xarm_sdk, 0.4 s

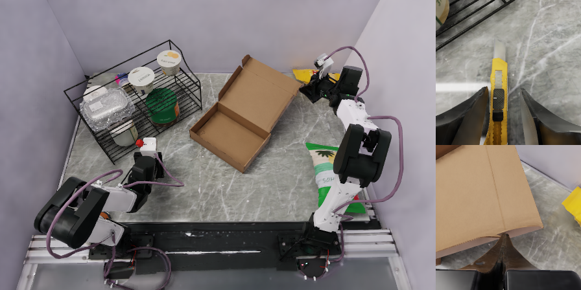R 529 -329 183, 75 57 -34, 61 -79 1, 0. L 300 226 35, 90 -1 -44, 0 -100 2, 42. Camera -181 21 963, 51 -3 -86, -2 -100 2
right.set_servo_cartesian([528.7, -328.7, 183.0, 178.5, -70.3, 39.0])
right.set_gripper_position(0)
left.set_servo_cartesian([300.4, 225.8, 34.7, 177.9, -63.9, 1.9])
left.set_gripper_position(409)

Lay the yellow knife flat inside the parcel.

right.set_servo_cartesian([516.5, -349.0, 173.7, 180.4, -69.5, 36.2])
left.set_servo_cartesian([292.8, 231.0, 18.9, 180.5, -62.5, -1.5])
left.set_gripper_position(0)
